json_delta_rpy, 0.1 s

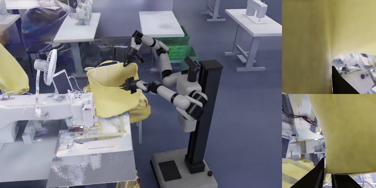R 453 -215 697, 58 23 -78, -11 97 20, 10. L 513 -18 647, 77 -53 -37, -11 46 -88, 7. Base. Camera 694 1329 1517, -19 -80 -56, -97 23 0

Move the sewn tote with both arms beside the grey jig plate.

{"right": {"position": {"x": 1.7, "y": -2.0, "z": -3.2}, "grip": 0.00}, "left": {"position": {"x": 1.1, "y": -2.0, "z": -3.0}, "grip": 0.00}}
